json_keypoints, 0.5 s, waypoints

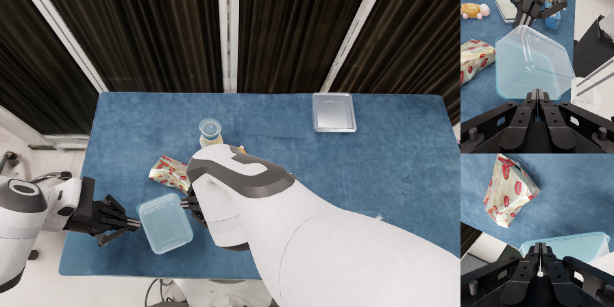R 358 101 127, 10 69 -71, -91 -23 -34, 2. L 301 232 130, -5 -71 -70, -94 -21 27, 1. Camera 189 -20 864, 39 2 -92, 3 -100 -1
{"right": {"points": [346.8, 18.3, 212.3, 368.2, 103.9, 130.2, 348.5, 99.0, 122.8]}, "left": {"points": [306.1, 317.4, 214.1, 290.6, 229.8, 132.8, 310.5, 234.2, 127.0]}}

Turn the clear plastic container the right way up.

{"right": {"points": [340.1, 53.1, 217.9, 372.8, 140.4, 141.7, 353.4, 141.5, 137.1]}, "left": {"points": [331.4, 348.4, 229.2, 334.9, 270.5, 137.4, 354.8, 269.0, 141.7]}}
